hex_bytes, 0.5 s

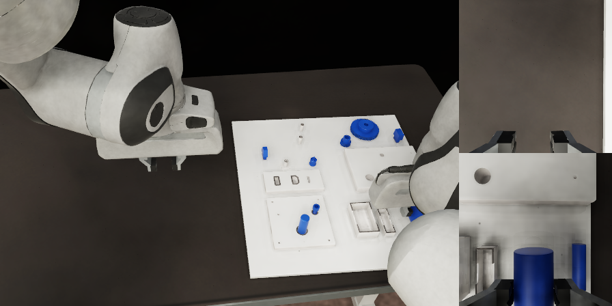R 358 657 464, 3 100 0, 100 -3 9, 32. L -100 579 497, 0 100 0, 100 0 8, 27. Camera 708, 2 74 67, 100 -2 0

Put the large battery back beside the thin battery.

8057FD832800800800FFF800800800800800800A55
